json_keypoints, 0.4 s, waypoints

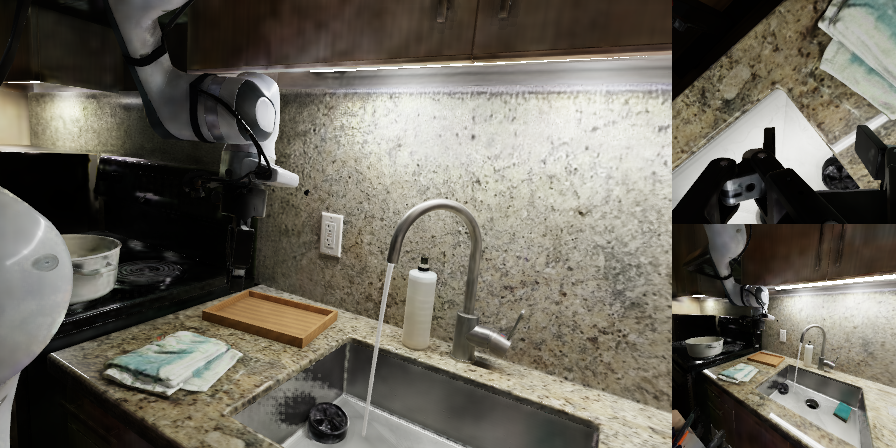R 444 161 202, -18 -6 -98, 63 76 -16, 61. Camera -62 -329 440, 85 50 -18, 52 -85 8
{"arm": {"points": [465.8, 167.4, 320.0, 418.7, 130.2, 208.5, 469.9, 191.1, 195.7]}}

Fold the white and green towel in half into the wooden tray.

{"arm": {"points": [490.9, 222.7, 297.2, 442.4, 198.7, 183.7, 503.6, 240.9, 173.5]}}
